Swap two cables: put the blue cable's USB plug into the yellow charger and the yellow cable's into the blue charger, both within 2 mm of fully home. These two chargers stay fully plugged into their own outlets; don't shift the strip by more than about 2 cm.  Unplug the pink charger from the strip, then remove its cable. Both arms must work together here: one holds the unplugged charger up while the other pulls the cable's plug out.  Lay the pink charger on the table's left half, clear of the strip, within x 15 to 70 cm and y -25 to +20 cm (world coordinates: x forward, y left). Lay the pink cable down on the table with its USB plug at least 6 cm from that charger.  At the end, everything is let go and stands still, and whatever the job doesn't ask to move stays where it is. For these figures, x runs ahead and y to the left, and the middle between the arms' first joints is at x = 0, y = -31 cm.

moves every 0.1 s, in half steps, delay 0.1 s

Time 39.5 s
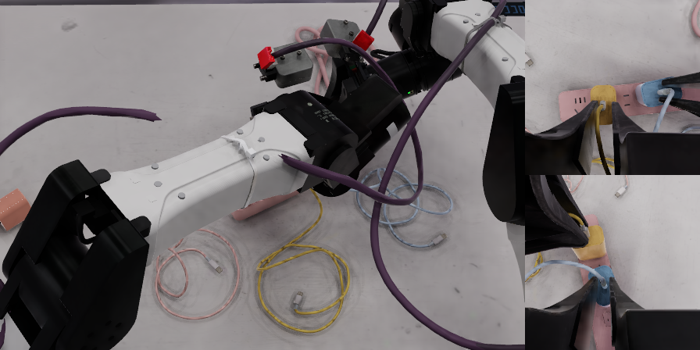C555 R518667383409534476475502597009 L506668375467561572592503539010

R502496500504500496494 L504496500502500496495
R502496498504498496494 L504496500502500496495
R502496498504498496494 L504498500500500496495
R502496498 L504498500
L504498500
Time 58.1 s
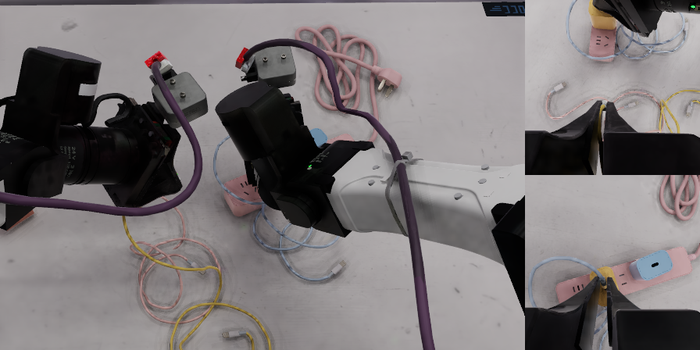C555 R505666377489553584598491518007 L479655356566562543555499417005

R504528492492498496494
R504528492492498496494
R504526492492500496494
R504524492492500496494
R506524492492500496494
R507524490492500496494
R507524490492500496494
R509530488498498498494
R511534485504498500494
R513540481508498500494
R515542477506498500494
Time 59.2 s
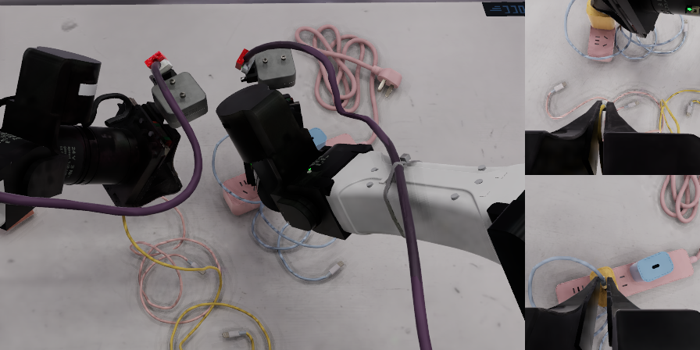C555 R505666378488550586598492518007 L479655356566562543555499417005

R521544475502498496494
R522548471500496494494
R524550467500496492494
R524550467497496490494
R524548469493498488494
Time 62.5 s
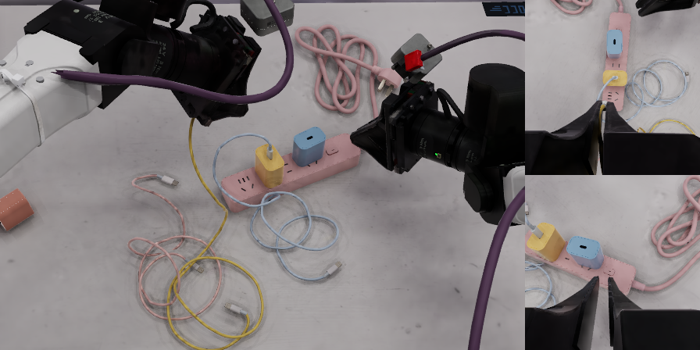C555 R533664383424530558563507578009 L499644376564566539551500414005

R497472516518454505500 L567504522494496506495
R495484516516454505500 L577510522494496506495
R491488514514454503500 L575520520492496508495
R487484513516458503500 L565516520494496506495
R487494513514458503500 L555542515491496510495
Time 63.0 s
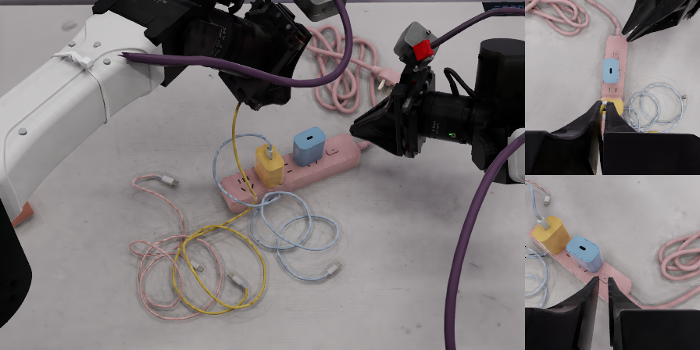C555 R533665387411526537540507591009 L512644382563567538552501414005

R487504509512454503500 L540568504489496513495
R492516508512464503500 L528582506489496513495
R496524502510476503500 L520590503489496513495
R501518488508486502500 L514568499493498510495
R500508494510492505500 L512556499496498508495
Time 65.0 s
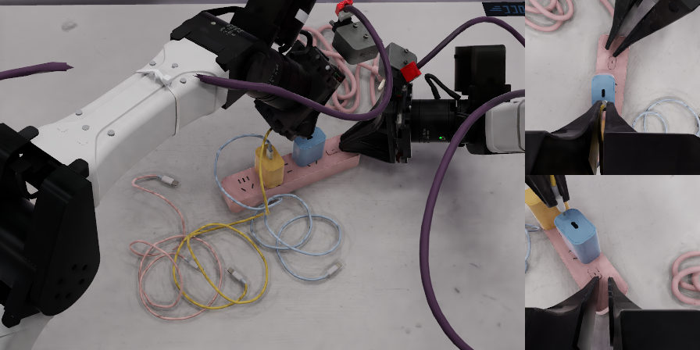C555 R530678389404524515516502599009 L519664384555576534552500415005

R509526488488504495500 L498496500
R509526488488504495500 L498496500
R509524488488504495500
R509524490488506495500 L498496500
R509524490488506495500
R509524490488506495500
R509524488486506495500
R509524490488506495500 L500508502498500500495
R509524490488506495500 L504520504496500502495
R509524490488506495500 L504524504
R509524490488506495500 L504528502
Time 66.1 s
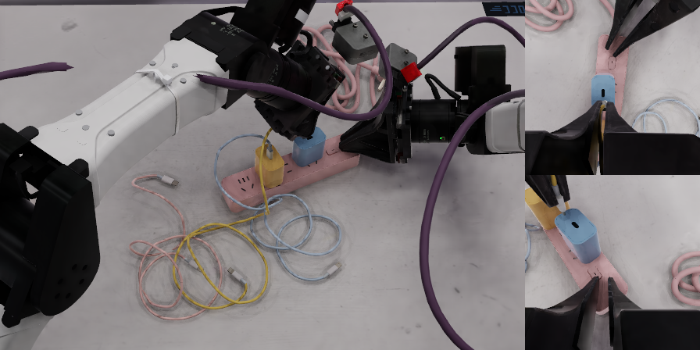C555 R530678389404524515516502599009 L519665384555576534553499415005

R509524490488506495500 L500530500494500504495
R509524490488506495500 L498526498494500506495
R509524490488506495500 L502526500494500506495
R509524490488506495500 L504528502494500506495
R509524490488506495500 L504528506494500506495
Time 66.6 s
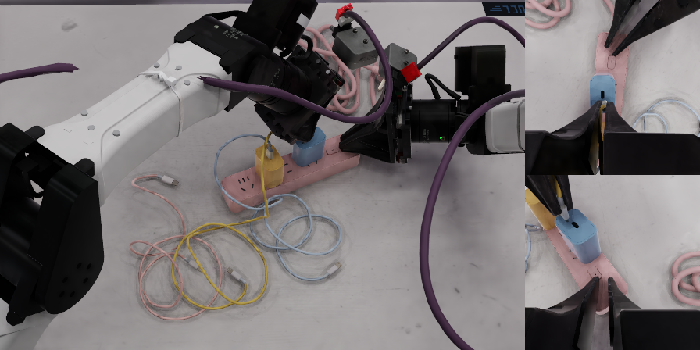C555 R531678389404524515516502599009 L519667384555577533553499415005

R509524490488506495500 L502528508494500506495
R509524490488506495500 L502528506494500506495
R509524490488506495500 L502528506494500506495
R509524488488506495500 L504526504494500506495
R509524490488506495500 L506526504494500506495
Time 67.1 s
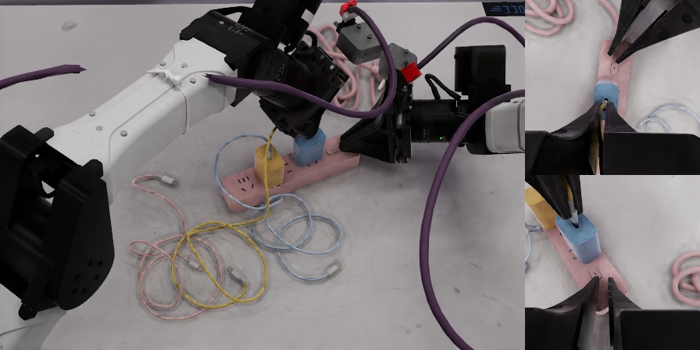C555 R531678389404524515516502599009 L521667386555577533553499415005

R509524490488506495500 L504528502494500506495
R509524490488506495500 L500526500494500506495
R509524490488506495500 L498526500496500506495
R509524490488506495500 L498526500496500506495
R509524490488506495500 L498526500496500506495
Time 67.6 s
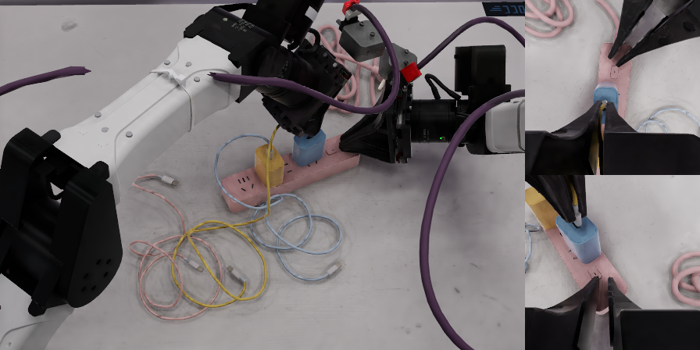C555 R531678389404524515516502599009 L521667387554577532553498415005

R509524490488506495500 L498526500496500506495
R509524490488506495500 L498526500496500506495
R509524490488506495500 L498526500
R509524490488506495500 L498524500
R509524490488506495500 L498524498
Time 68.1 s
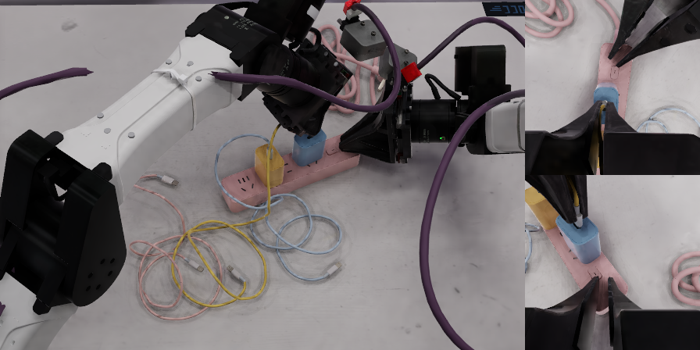C555 R531678389404524515516502599009 L522667387554578532553498415005

R509524490488506495500 L492530492498500498495
R509524490488506495500 L491534487500500494495
R509524490488506495500 L489534487500500494495
R509524490488506495500 L491538485498500492495
R509524490488506495500 L491542483496500492495
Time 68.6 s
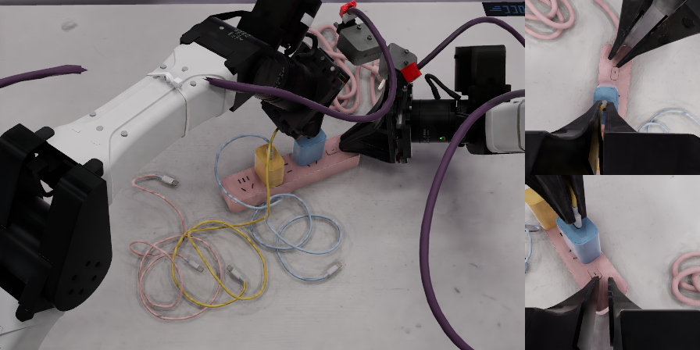C555 R531678389404524515516502599009 L522667387556575535553499415005

R509524490488506495500 L489544481494500492495
R509524490488506495500 L487548479492500492495
R509524490488506495500 L485552479492500492495
R509524490488506495500 L485550477490500493495
R509524490488506495500 L487548479488500497495
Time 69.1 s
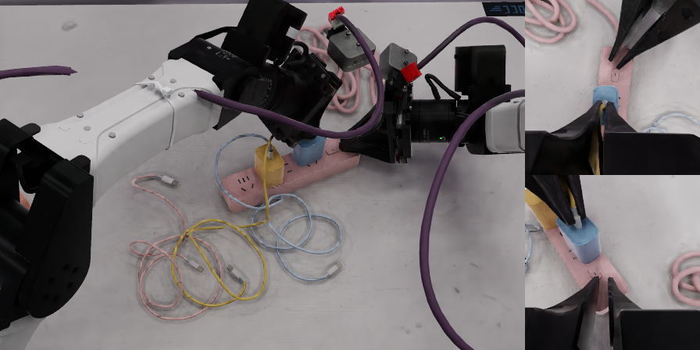C555 R531678389404524515516502599009 L521668386562569538553500415005

R509524490488506495500 L487548479486500501495
R509524490488504495500 L489548479486500503495
R509524490488506495500 L489550479486500503495
R509524490488506495500 L489550479486500503495
R509524490488506495500 L487550477488502503495
R509524490488506495500 L487548477488502503495
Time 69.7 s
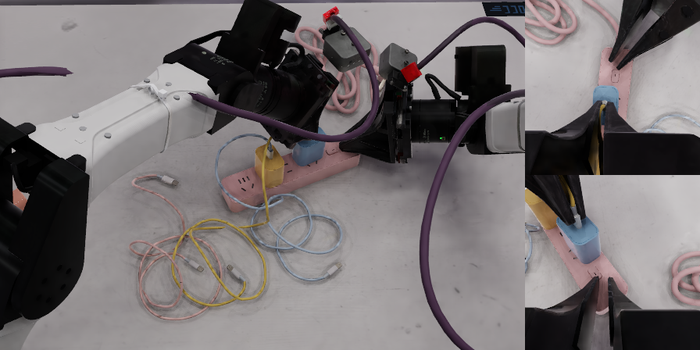C555 R531678389404524515516502599009 L521668386563567539553499415005

R509524488488504495500 L487548477488502505495
R509524488488504495500 L487550477486502505495
R509524490488504495500 L487548477486502505495
R509522490488504495500 L493532488492500504495
R509522490488506495500 L496516496496500502495
R504510496494502498500 L498504498498500502517
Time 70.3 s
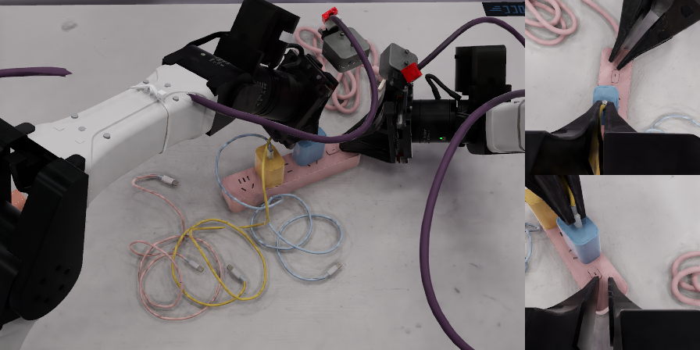C555 R531678389404524515516502599009 L521668386563567539553499415005

R500500502502500500500 L500492500500500500517
R496482506508498504500 L498480500500500500518
R494464508514494507500 L498462500
R499460510512498507500 L496432500502502496509
R505454512510500505500 L498404500506504492507
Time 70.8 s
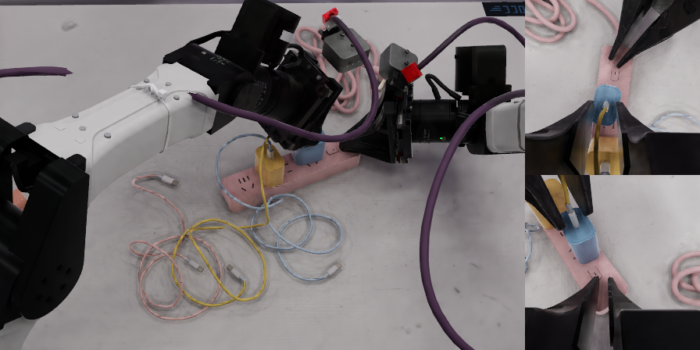C555 R531678389404524515516502599009 L521668386562568538554498416025

R507452512510502505500 L498398500506504492505
R527434520510510503510 L496376498509506490507
R545416527508520500510 L494354496511508489507
R550406531508524500516 L494366494511508489507
R546400529512522499509 L492390492509508488500
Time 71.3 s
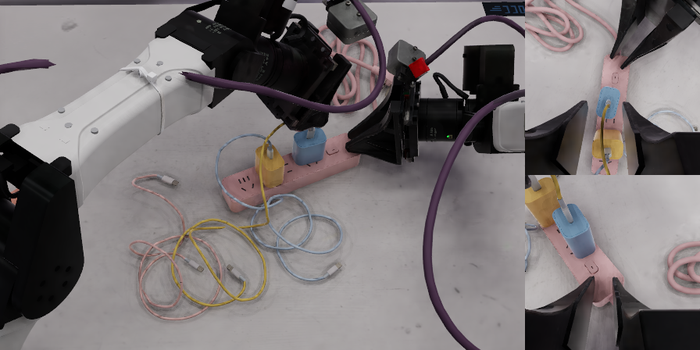C555 R534677391405524519521506598019 L521656387563567539553499415037

R533402524514516499506 L491418487506508492500
R521414517514512499500 L491428487504508492500
R515422515514510501500 L492424492509508490500
R515424515514508501500 L496424496511508491500
R515422515516508501500 L494434496511506491500
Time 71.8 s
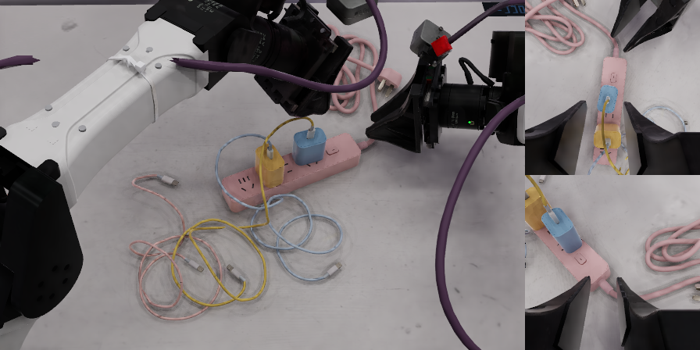C555 R540672393408527528531509595027 L521651387564567538553498415039

R515420515518506499500 L496434496511506491500
R515418515520506499500 L496436498511506491500
R511418515520506499500 L498436498511506491500
R509420517522504501500 L496436498511506491500
R505422514522502501500 L498436498511506491500
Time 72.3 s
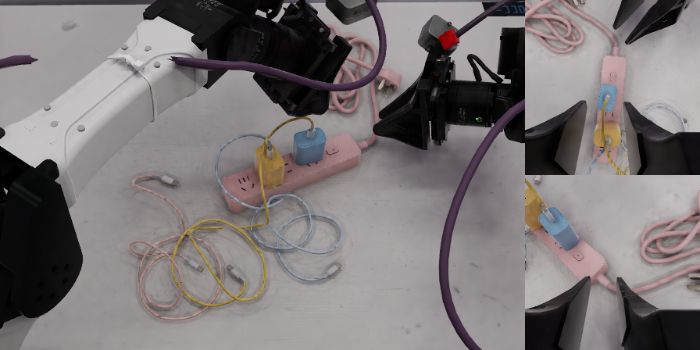C555 R543671394409529531535511593027 L520650386564567537552498415039

R503426514522502501500 L498442498511504491500
R501426514524500501500 L500454498508504492500
R501426514524500501500 L502478498504502496500
R501426514524500501500 L504502502
R501430512524500501500 L504518504
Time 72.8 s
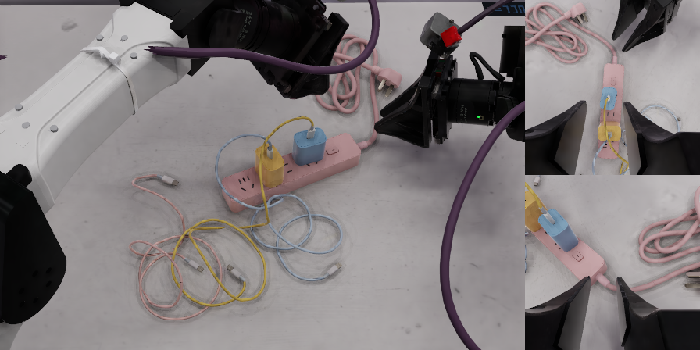C555 R543669394409528532536511593027 L520640386569561539550500413039

R501444512520500501500 L502520504
R500466508514500501500 L502520504
R498492502 L502520504
R498508500 L502520504
R498512496 L502520504
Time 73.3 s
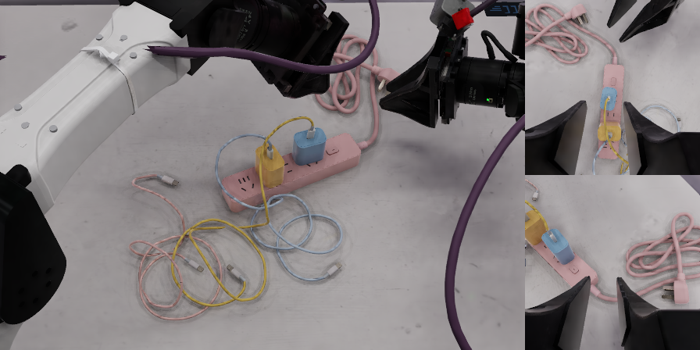C555 R543660396410524535536500593027 L520640386569561539550500413039

R498512496 L502518504
R498512496 L502516504
R498512496 L502508502
R498512496
R498512496 L500496502
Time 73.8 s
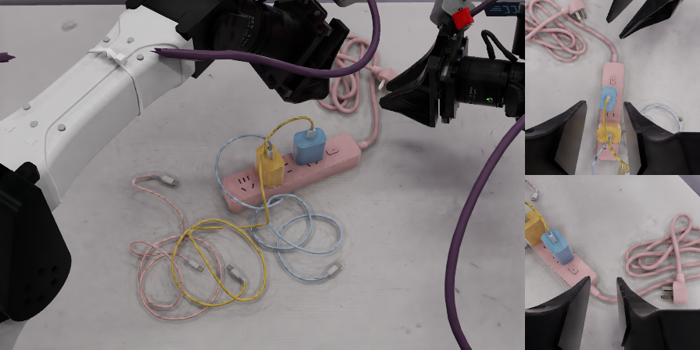C555 R543660396410524535536500593027 L520643386568563538550499413039

R498512496 L500494502
R498508498 L500494502
R498508498 L500494502
R500508498
R500508498
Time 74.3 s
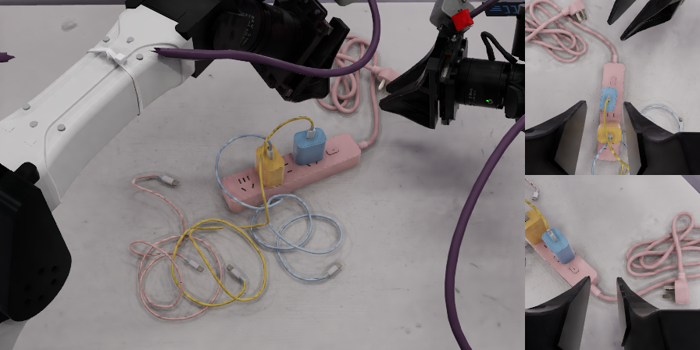C555 R543660396410524535536500593027 L520642386568562538550499413039

R498506498
R500506498
R500502498
hold
hold
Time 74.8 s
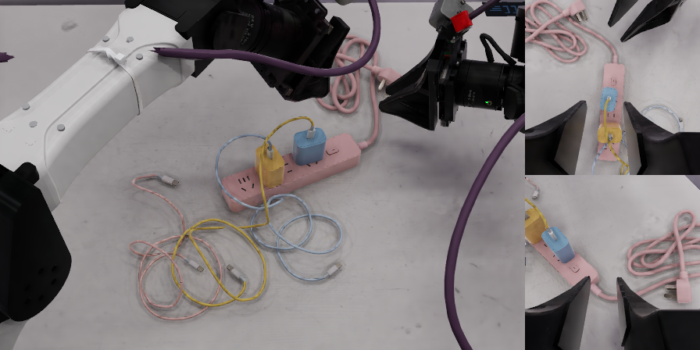C555 R543661396410525535536501593027 L520642386568562539550499413039

hold
hold
hold
hold
hold
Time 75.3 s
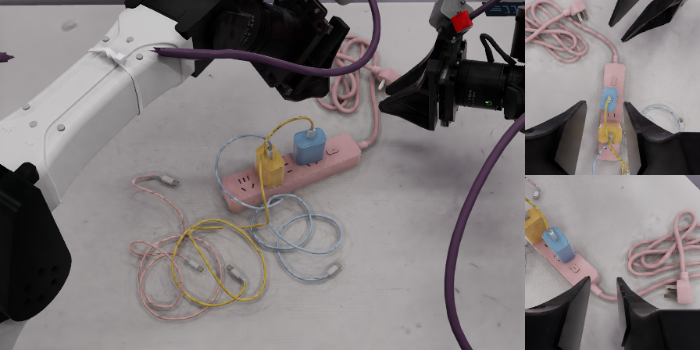C555 R543661396409525535536501593027 L520642386568562539550499413039

hold
hold
hold
hold
hold
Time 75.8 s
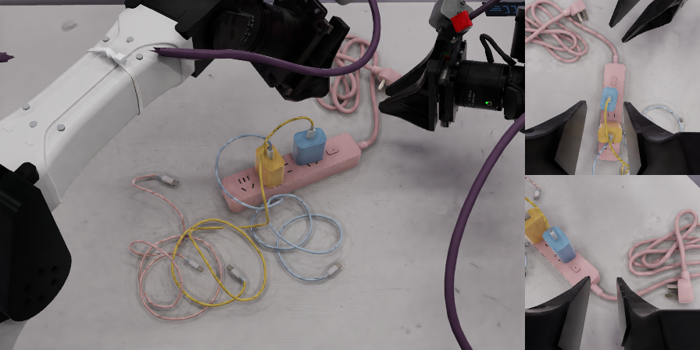C555 R543661396409525534536502593027 L520642386568562539550499413039

done
